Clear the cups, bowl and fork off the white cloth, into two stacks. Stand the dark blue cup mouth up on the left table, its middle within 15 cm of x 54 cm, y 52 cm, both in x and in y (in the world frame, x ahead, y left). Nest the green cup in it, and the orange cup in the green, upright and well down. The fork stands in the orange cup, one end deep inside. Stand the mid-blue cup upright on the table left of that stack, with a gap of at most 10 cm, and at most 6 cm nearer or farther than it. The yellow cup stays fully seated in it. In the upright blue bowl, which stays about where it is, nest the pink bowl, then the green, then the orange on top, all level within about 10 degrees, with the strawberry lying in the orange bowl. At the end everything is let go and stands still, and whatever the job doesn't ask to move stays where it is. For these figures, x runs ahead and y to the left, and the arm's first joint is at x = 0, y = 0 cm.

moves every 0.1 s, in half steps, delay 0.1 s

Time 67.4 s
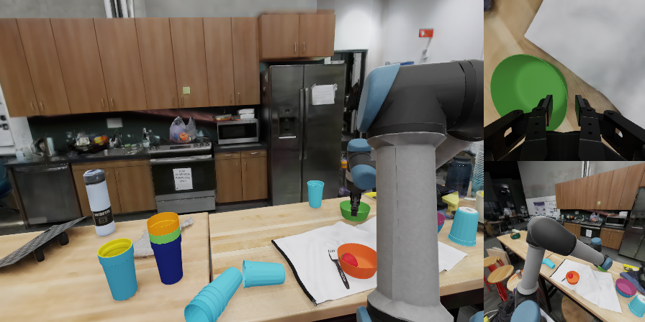C515 R608622479511597524459526412029

R500508494499500499471
R500506494
R500506494500500500478
R499504496500500500492
R500480497
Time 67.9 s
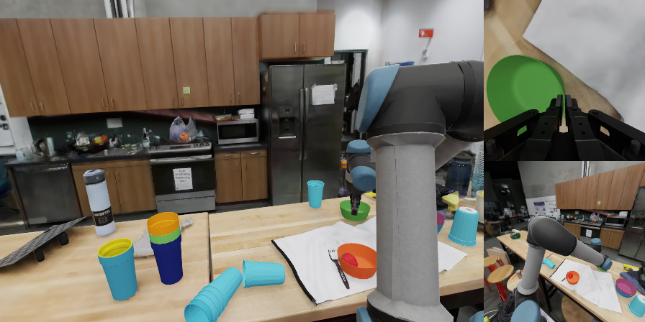C515 R608623479511596524460526412004

R500454497
R512422489
R523394486
R537392481
R544400477
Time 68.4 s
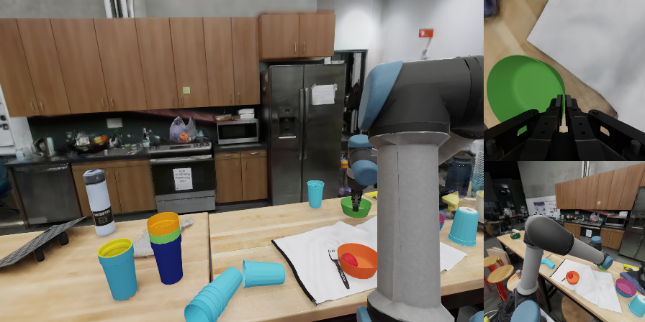C515 R609615477511597523460525412004

R537424481
R527448488
R517466495
R510476499
R506482503
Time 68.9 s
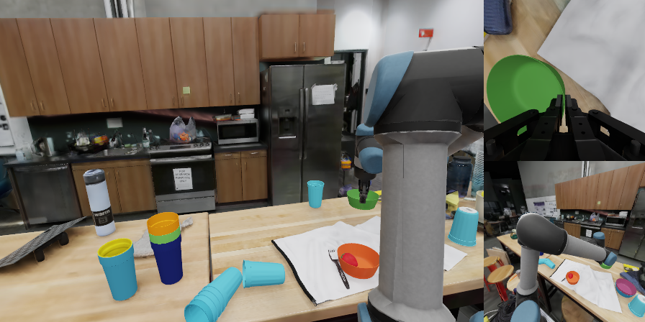C515 R613608474511597523460525412004

R504484504
R504486504
R503490503
R501494501
hold
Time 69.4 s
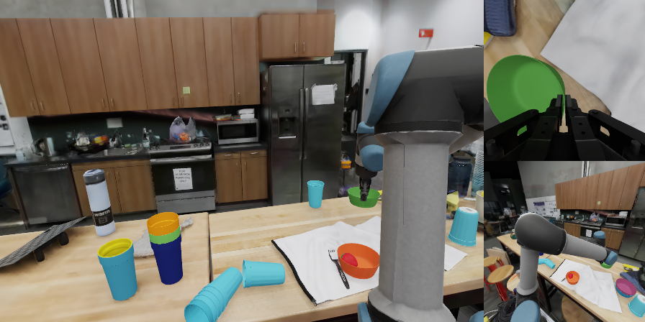C515 R614605475511597524460526412004

hold
hold
R500504500
R500504500
R500504500
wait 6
R527494482
R556486463
R603474435
R639462411
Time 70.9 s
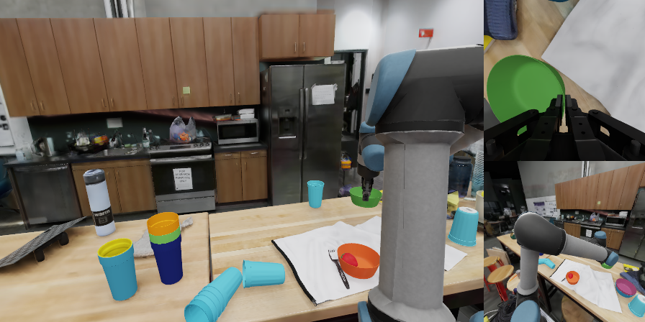C515 R618605472511597524460526412004

R665460395
R679460387
R658482399
R632502413
R589508440
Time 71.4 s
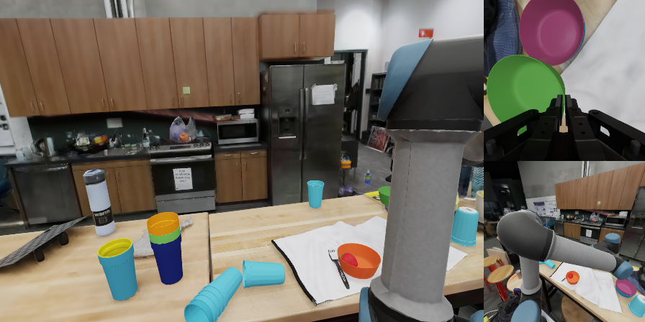C515 R643601458511597524460526412004

R555508462
R527504479
R513500490
R506498494
R502496496
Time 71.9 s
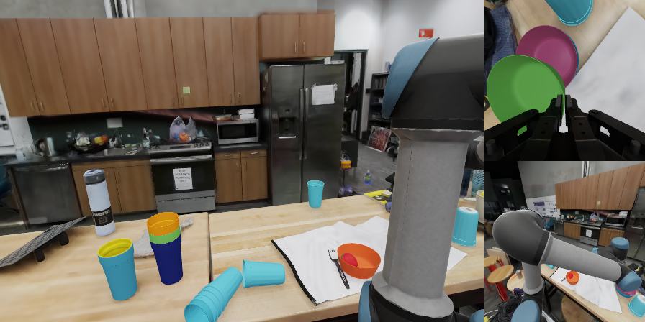C515 R649602453511597523460526412004

hold
hold
hold
hold
hold
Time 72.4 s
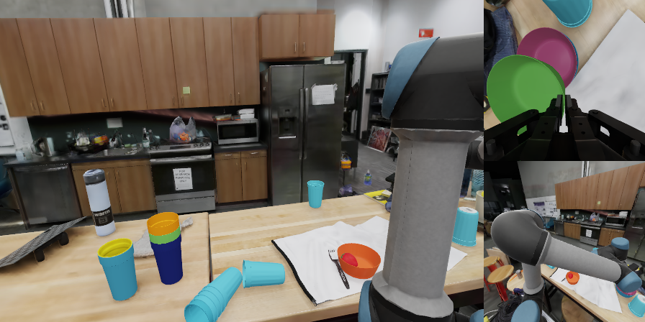C515 R649602453511596524460526412004

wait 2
R523504489
R547508477
R560528470
R566548465
R552564473
R536576480
R522574488
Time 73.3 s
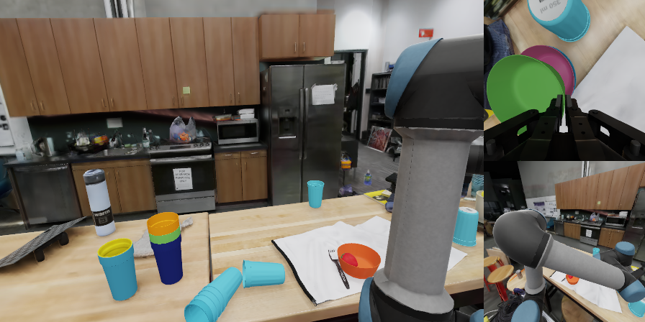C515 R657607449511596524460526412004

R513568493
R507550496
R504534499
R504520499501500501520
R501512499501500501520
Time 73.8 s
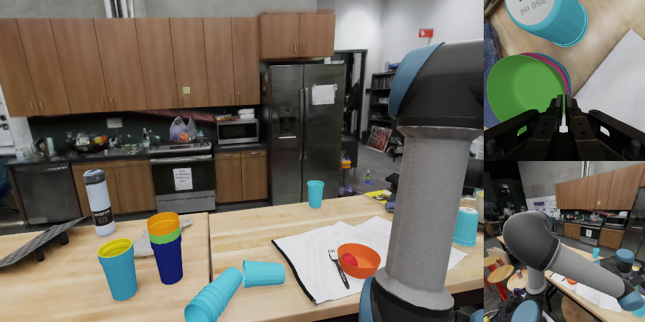C515 R658614448511596524460526412004

R501508499500500500520
R501506499500500500520
R501506499500500500516
R501504499
hold
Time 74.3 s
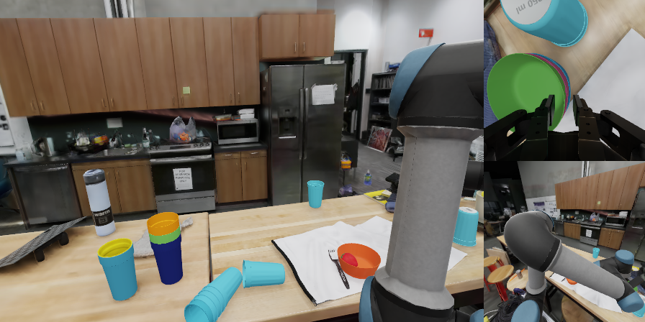C515 R659615448511596524460527413024

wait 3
R497472494
R493446487
R461426462500498500500
R429410440500496500500
R387420417500490500500
